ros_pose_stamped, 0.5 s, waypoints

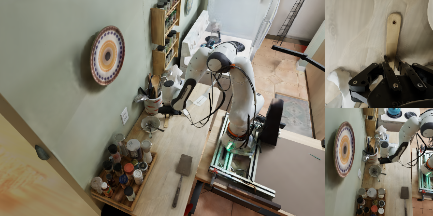R 488 -40 13, 0 0 -100, 96 29 0, 23. Camera 134 843 1193, 27 -60 -75, -91 -42 0
pose: {position: {x: 0.4884, y: -0.0397, z: 0.0129}, orientation: {x: 0.598, y: 0.802, z: 0.001, w: 0.001}}
gripper: {position: 0.0228}

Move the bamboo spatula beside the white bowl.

pose: {position: {x: 0.4759, y: -0.0124, z: 0.0429}, orientation: {x: 0.598, y: 0.802, z: 0.000, w: -0.001}}
gripper: {position: 0.0000}
